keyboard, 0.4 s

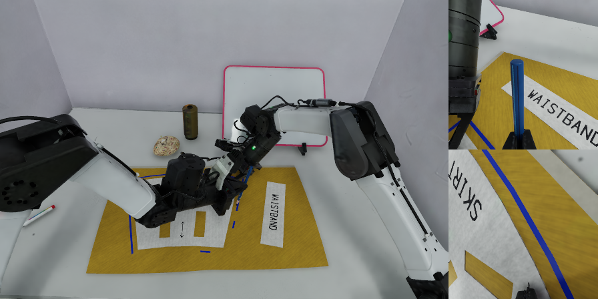R 37 604 574, -61 75 -26, 51 62 60, 0. L 63 534 487, 81 30 50, 53 0 -85, 6. Camera 620, 2 65 76, 100 -4 0

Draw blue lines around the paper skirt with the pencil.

L> a1 f19 s14 k2 e1 j3 x6
